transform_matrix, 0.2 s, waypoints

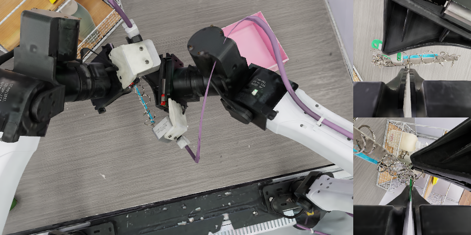R 343 37 257, 23 87 -43, 13 41 90, 4. L 315 68 265, 17 -64 -75, -98 -20 -5, 2. Camera 141 5 764, 18 -4 -98, -22 -98 0
right matrix: -0.964 0.131 0.231 0.343 0.265 0.413 0.872 0.037 0.018 0.901 -0.432 0.257; gripper: 0.004
left matrix: 0.115 -0.979 0.169 0.315 -0.742 -0.198 -0.641 0.068 0.661 -0.052 -0.749 0.265; gripper: 0.002

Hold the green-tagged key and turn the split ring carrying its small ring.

right matrix: -0.952 0.178 0.248 0.346 0.303 0.449 0.841 0.021 0.038 0.876 -0.481 0.232; gripper: 0.000
left matrix: 0.117 -0.980 0.160 0.300 -0.711 -0.195 -0.675 0.074 0.693 -0.035 -0.720 0.293; gripper: 0.000
